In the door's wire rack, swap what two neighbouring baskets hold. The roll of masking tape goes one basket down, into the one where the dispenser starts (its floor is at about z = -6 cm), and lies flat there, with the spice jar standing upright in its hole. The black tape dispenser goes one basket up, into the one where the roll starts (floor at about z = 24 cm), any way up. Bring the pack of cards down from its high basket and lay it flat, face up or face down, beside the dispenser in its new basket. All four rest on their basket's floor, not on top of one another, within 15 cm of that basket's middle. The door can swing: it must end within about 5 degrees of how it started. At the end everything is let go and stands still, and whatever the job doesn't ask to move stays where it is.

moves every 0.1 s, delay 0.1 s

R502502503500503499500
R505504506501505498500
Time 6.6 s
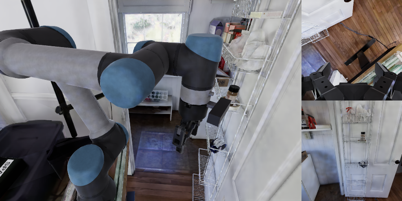C532 R531592334500600498437499422085

R510508513502512496500
R515513520503518494500
R523520531505528492500
R530526540506536490500
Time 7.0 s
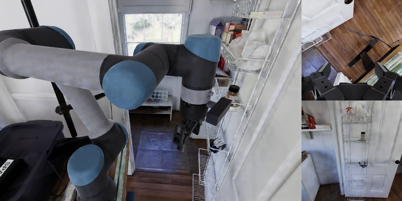C532 R534593337504600499430502429085

R537532548509543488500
R542536554511548487500
R545540559514551487500
R547542561516553487500
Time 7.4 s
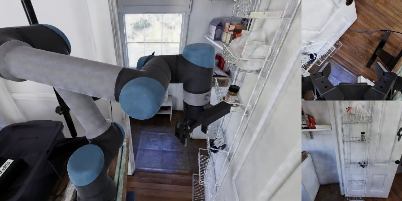C532 R545601350517598503408517465085

R549545563519553488495
R550546564521553488495
R552548565523553489494
R553550565525552489490
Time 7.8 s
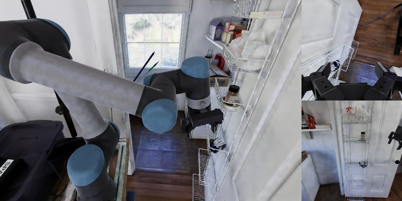C532 R556610363529595508404529506081

R554552565527551490500
R555554566528551490500
R557557566530549491500
R559560567531549492500
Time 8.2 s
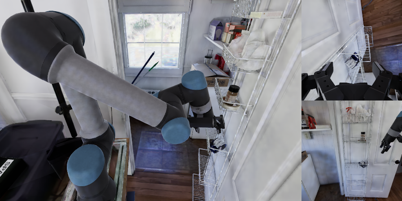C532 R571622378543590513420531551075

R559561565532546493500
R558560563532544494500
R553555556530538495500
R547549550527533495500
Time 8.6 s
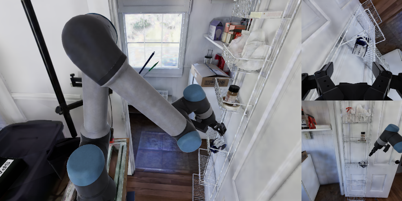C532 R585636394554582517448517584075

R537539539521525496500
R528531530516518497500
R518521519511512499500
R510513511507507499500
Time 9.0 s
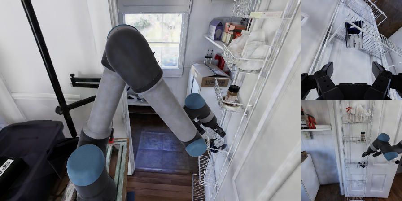C532 R594645403560577519466503594075

R505508506504503500500
R502505503
R500503502
R500502501
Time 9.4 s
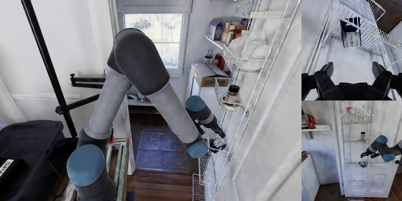C532 R596646404561577520469500595075

R499502501
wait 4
R503508501499500502500
R506515502498500503500
R514534503497500507500
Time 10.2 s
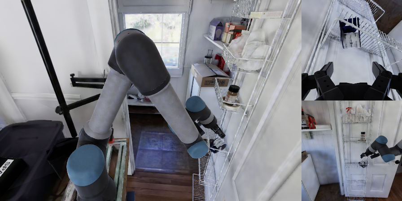C532 R596648404560577520469499595075

R521550505496500510500
R524556505496500511500
R525557505496500511500
R521550505496500510500
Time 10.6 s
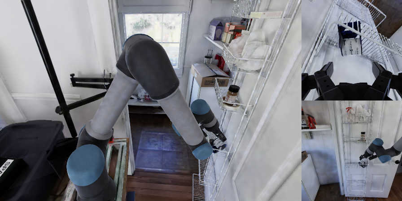C532 R601659406554582518469500595075

R518543505497500508500
R513533504497500506500
R509524503498500505500
R506516502499500503460
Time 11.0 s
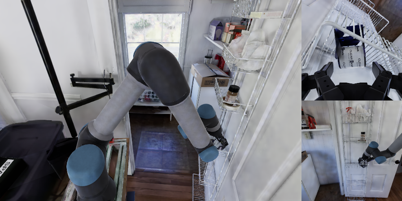C532 R605669407549586516469500595075

R504510501499500502460
R502506500499500501460
R501503500
R501502499499500500460
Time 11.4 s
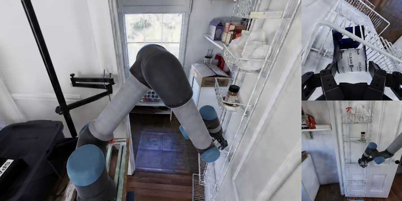C532 R606671407548586516469500595054

R500501499500500500460
R500501499500500501460
R500501499500500501460
hold
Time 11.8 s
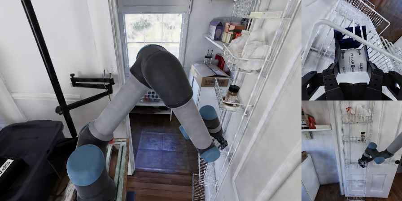C532 R606671407548587516469500595054

hold
hold
R499499498500501499490
R499497497500501498490
R498492496501502495490
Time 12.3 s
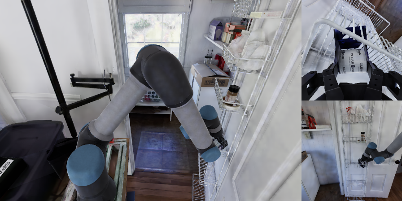C532 R606671407548587516469500595053

R497486494502503493490
R496481492503504490490
R496476491503505488490
R496474491503506487490
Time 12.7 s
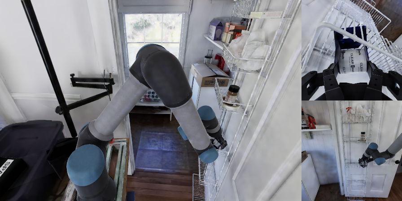C532 R605668406553583516471500596053

R497473491503507486490
R498472493503508485490
R498471494504509484490
R499467497503510485490
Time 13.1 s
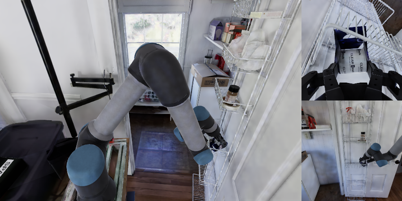C532 R604663404563576514477501597053

R500463498503510486490
R500459500502511490490
R501455501502511493490
R492463506501511499490
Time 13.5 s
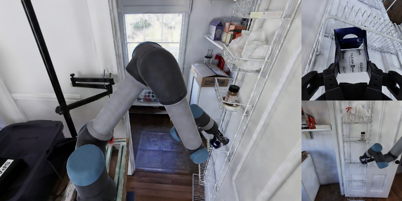C532 R604655404571569510485501599053

R483471510501511504490
R470480519501509502490
R458487527501508499490
R452470537501506493490
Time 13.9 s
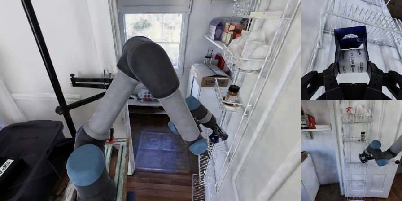C532 R600649407571571505494500600053

R448451545501505489490
R450427549501504486490
R453409551501503485490
R456397551500503485490
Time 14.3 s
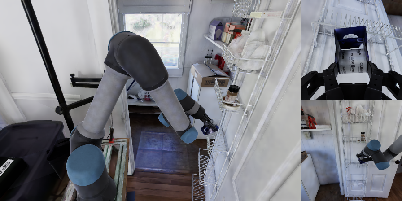C532 R587635420578563502498500600053

R458390550500503485490
R469384548500503485490
R478380546500503485490
R489377543500503485490
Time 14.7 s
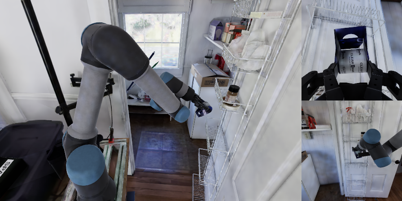C532 R579612431584555500500501600053

R497376541500503485490
R503383536500503486490
R505391532500503487490
R505412525500502489490
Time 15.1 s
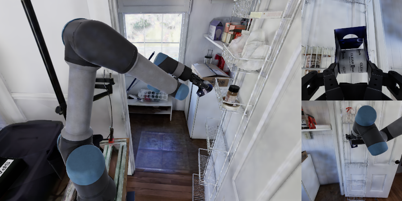C532 R579585441590545498502501600053

R504430519500502492490
R502453512501501494490
R501470506501501496490
R500481502
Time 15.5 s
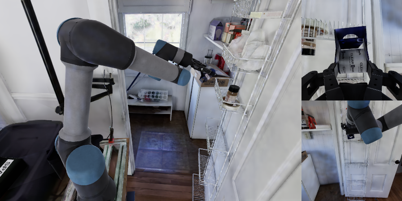C532 R580570445592539497503501600053

R500488500
R500492499
R499494499
R499495499
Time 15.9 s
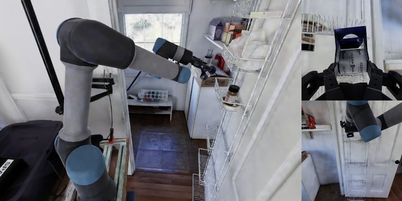C532 R580568446592538497504500600053

R499496499
R499497500
R500499500
hold
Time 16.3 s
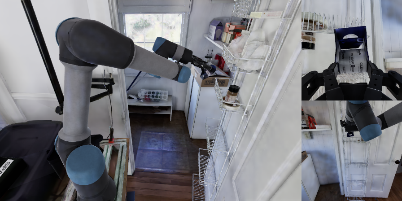C532 R580567445593537496504500600053

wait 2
R508500498500502497490
R516498496500504494490
R537498492501508488490
R554498487501511483490
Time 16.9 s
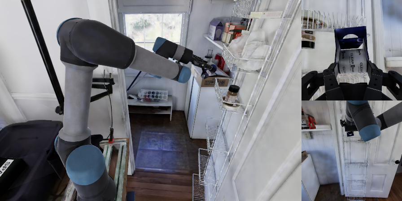C532 R582566445594534495506500600053

R563504485501511483490
R566510483501509485490
R562521484501506492490
R558530486501504499490
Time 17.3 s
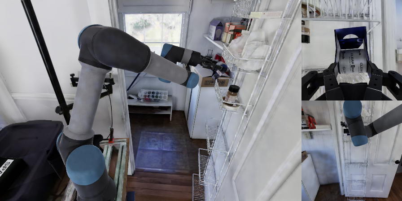C532 R597566442597521487514497599053

R545542491501500512490
R533552495502498523490
R523552497502496530490
R516549498502494533490
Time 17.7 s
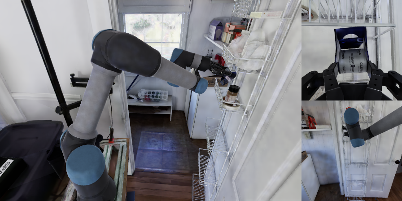C532 R607576440594532488514498599053

R511541497502494532490
R508535496501494529490
R506530496501494525490
R506527496501495521490
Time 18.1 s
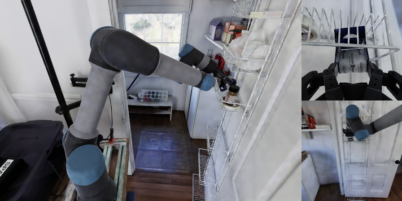C532 R610586440583555493509500600053

R505523496501496517490
R504521496501496514490
R503517497501497511490
R502513498500498509490
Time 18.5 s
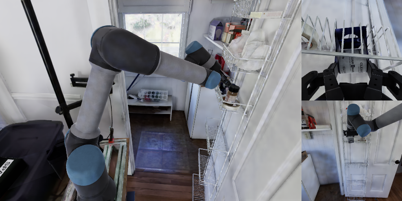C532 R611591439575566496505500600053

R502510498500499506518
R501507499500499504519
R501506499500500502519
R500505499500500501519
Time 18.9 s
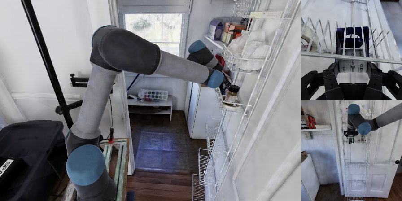C532 R611593439572569497504500600063

R500505499500500501516
R500504499
R500504499
R500504499
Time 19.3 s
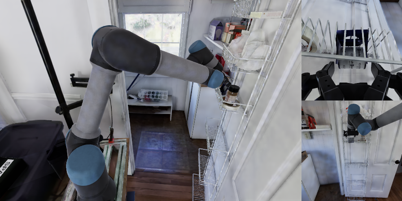C532 R612593439572569497504500600071

R500504499
R500503500
R500502500
hold
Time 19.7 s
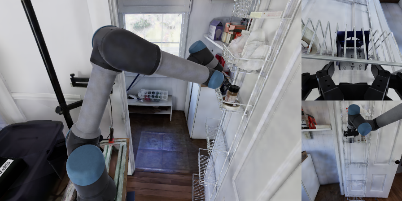C532 R612594439571570497504500600071

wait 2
R501498500500501498500
R501496500500502496500
R501492499501503492500
R500489499501505489500
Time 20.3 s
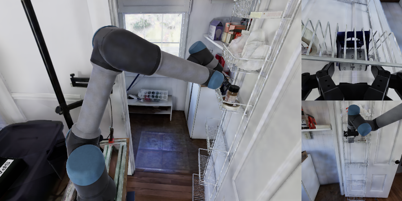C532 R612593438573569496505500600071

R495485498501507485500
R491481498501508483500
R482470496500509481500
R474461495500509479500
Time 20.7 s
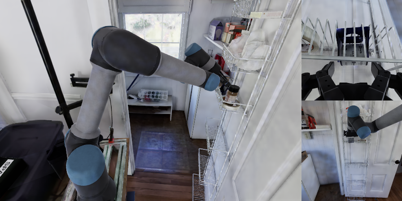C532 R611590438580559492510499599071

R454455484499508481500
R437451473498506482500
R424460456498503486500
R416469441497501489500
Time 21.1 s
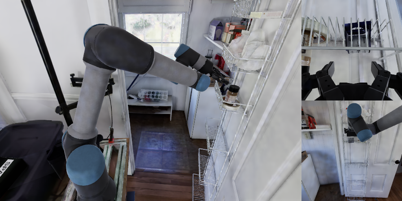C532 R597580432588546486516498599071

R420479437497500491500
R425486437497499493500
R440490448498499494500
R454492459498499495500
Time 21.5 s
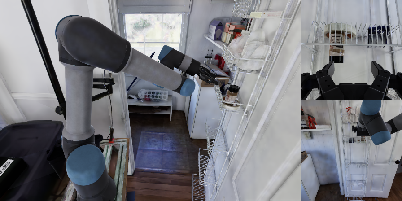C532 R581577419590541485516500599071

R470494473499500497500
R482494484
R490495491
R495495495
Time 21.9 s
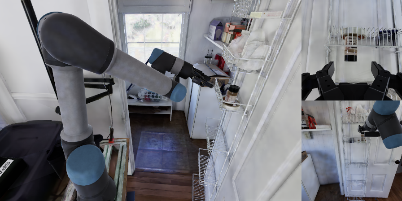C532 R574576413591539485516501599071

R497495497
R498495498
R499496499
R500497499
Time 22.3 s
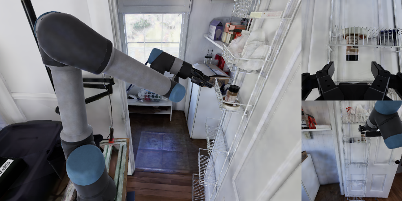C532 R574576412591538485516500599071

hold
hold
hold
hold
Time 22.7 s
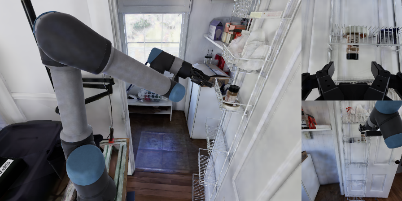C532 R574575412591538485516500599071

hold
R508504499
R516506498
R537514495500501500500
R556521492
R567525491500502500500
R571528490
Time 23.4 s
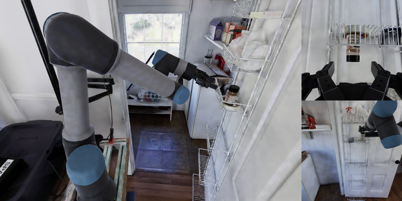C532 R583578410591538484517500599071

R563526491
R554524492500502500500
R540519494
R529515496
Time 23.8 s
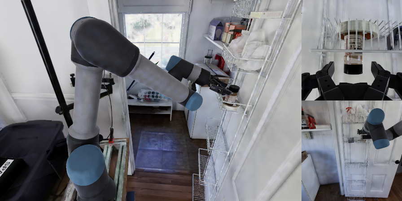C532 R597584408591538483519500598071

R519510498500501500460
R512507499500500500460
R508504500500500500460
R505503501
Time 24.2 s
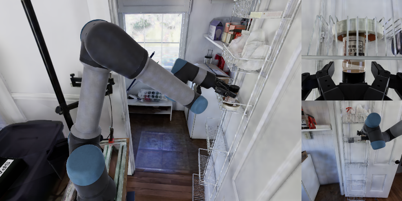C532 R602586407591538482519500598051

R503502501500500500460
R502502501500500500460
R502502501500500500460
R501502501500500500460
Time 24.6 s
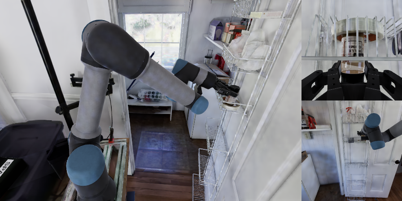C532 R602586407591537482519500598042

R501502501500500500460
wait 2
R500501499
R499500497
R499498492
R498497487
R497496482
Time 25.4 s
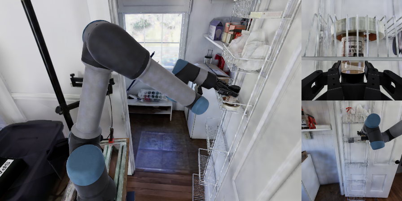C532 R602586406591537482519500598042

R496495477
R496495477
R496496477
R496496481
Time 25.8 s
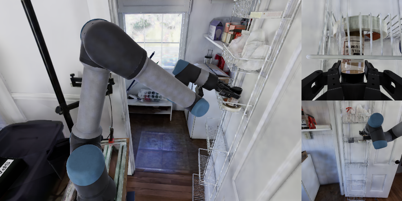C532 R602586401591538482519501598042

R497497485
R497495490500500498490
R497493495500500497490
R496489499499500494490
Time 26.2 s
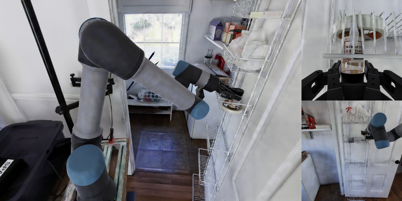C532 R602586398591537482519501598042

R495486501499500491490
R495483503498501488490
R494482504497501485490
R492476505496502478490
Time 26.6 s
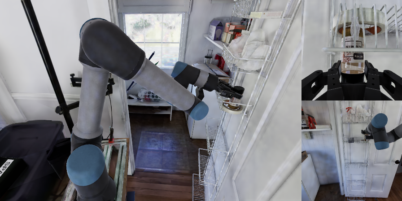C532 R601582398594528481520500598042

R490471506494502470490
R475464509493503466490
R460459511492503463490
R447462513494503472490
